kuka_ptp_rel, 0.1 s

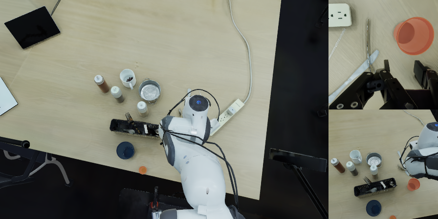R joints 4 16 1 -130 2 141 -47, 509 50 140, -9 2 -100, -75 65 8, 44. Camera 286 120 1284, 25 4 -97, 16 -99 0

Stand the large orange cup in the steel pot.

PTP_REL {A1 -0.31, A2 -0.39, A3 -0.08, A4 -0.52, A5 0.14, A6 0.16, A7 -0.49}
